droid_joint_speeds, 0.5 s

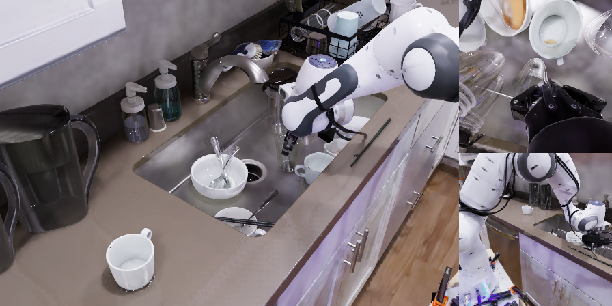R joints -24 35 7 -108 -1 159 -44, 671 -201 -101, 26 -3 -96, -45 88 -15, 8. Camera -15 687 768, 56 -54 -62, -69 -72 0

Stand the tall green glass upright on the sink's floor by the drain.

[0.01, 0.00, -0.01, 0.00, 0.01, 0.00, -0.01, 1.00]
